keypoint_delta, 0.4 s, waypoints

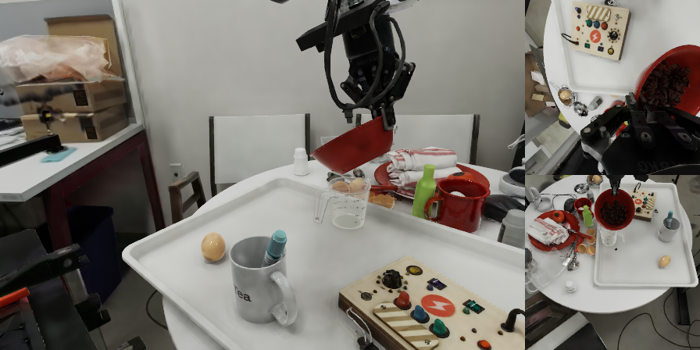R 192 163 574, 19 96 -22, -65 29 70, 4. Camera 396, -2 39 92, 100 6 0

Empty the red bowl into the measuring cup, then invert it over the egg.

R529512503530484485536488475
